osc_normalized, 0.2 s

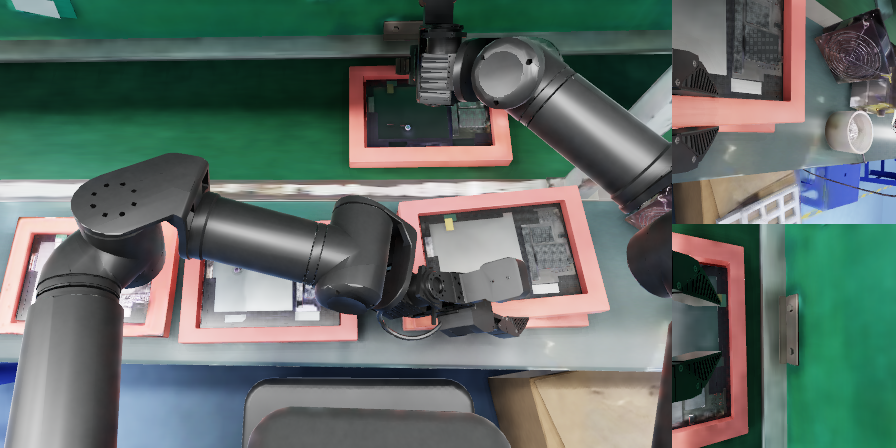R 670 -113 133, 58 0 -82, 0 -100 0, 45. L 256 -244 83, 6 -70 -71, -99 -10 1, 28. Camera 149 1 852, 30 5 -95, 2 -100 -4

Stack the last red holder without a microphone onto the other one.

[0.000, 0.000, 0.000, 0.000, 0.000, 0.000, 0.17, -0.002, 0.004, -0.008, 0.000, 0.000, 0.000, 0.65]
